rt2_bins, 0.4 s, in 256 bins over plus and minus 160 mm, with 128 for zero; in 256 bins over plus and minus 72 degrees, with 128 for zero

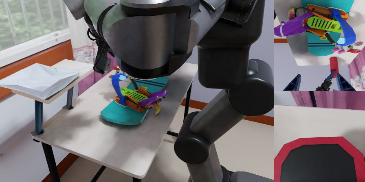R 433 -473 111, 61 23 -76, 20 -97 -13, 80. L 283 159 313, 3 -59 -81, 100 6 0, 46. Camera -64 816 601, 35 -79 -50, -91 -41 0

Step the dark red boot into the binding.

0 128 128 131 128 128 128 156 128 128 128 128 128 128 140
